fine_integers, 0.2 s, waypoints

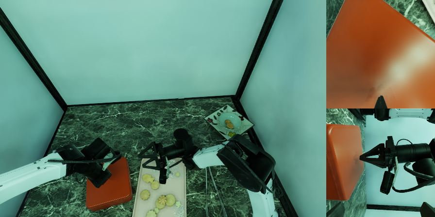R 257 22 155, -22 97 -6, -1 6 100, 94. L 222 194 91, 10 -10 -99, -68 -73 1, 0. Camera -50 -66 813, 67 -1 -74, -5 -100 -3
25692,2222,15480,2389,-21701,-20344,9393,22160,19365,9075,28616,-11251,2004,0

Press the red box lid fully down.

25692,2222,15480,2389,-21701,-20344,9439,22163,19560,6723,28604,-11248,2052,0
